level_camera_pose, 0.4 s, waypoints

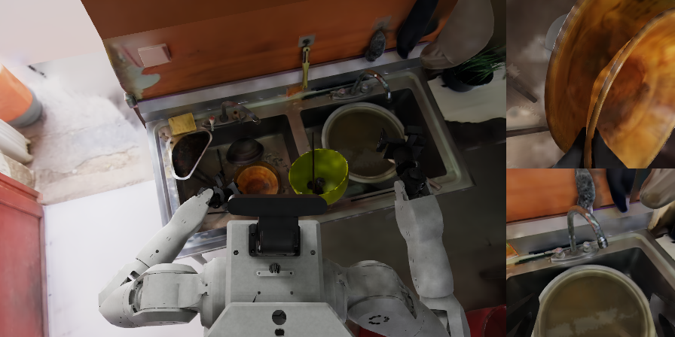R 479 1093 508, 7 37 93, 100 1 -8, 89. L -30 1467 402, 55 79 27, 70 -62 37, 4. Camera 1558, 1 94 33, 100 -1 0
R620773377507537593600501492089 L493867351555579527570438537004

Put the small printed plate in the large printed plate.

L494866351557577527567437539000
